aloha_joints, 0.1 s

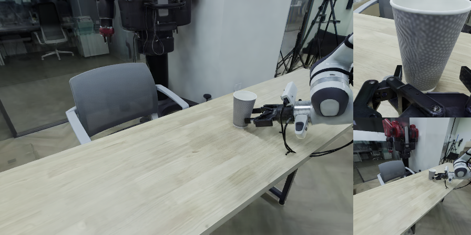R joints -39 69 7 -84 110 128 24, 703 -270 48, 89 33 -33, 35 -94 0, 84. Camera 293 386 471, 70 -51 -51, -60 -80 -2
[-0.679, 1.196, 0.123, -1.471, 1.923, 2.232, 0.418, 0.99]

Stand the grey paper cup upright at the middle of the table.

[-0.741, 1.016, 0.109, -1.701, 1.891, 2.187, 0.399, 1.00]
